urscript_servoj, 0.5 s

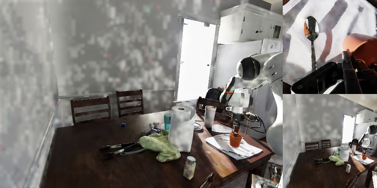R joints -55 38 -18 -101 16 128 -84, 196 -590 91, -6 13 -99, -6 99 14, 4. Camera 185 571 588, 60 -77 -22, -79 -62 3
servoj([-0.9577, 0.6690, -0.3191, -1.7641, 0.2717, 2.2420, -1.4633])
rq_move(244)

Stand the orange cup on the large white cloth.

servoj([-0.9884, 0.6910, -0.2887, -1.7508, 0.3116, 2.2848, -1.5181])
rq_move(255)
